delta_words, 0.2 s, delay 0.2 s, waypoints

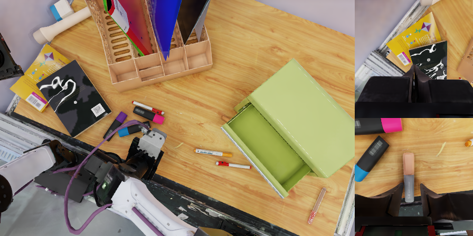R -90 731 -6, 29 83 48, 87 -3 -49, 43. L -436 596 231, -15 90 40, 93 0 36, 0. Camera 749, 0 99 16, 100 0 0

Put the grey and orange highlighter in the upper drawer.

R left 4 down 2 away 3 tipaway 1 tipleft 1 open 1 L right 0 tipaway 0
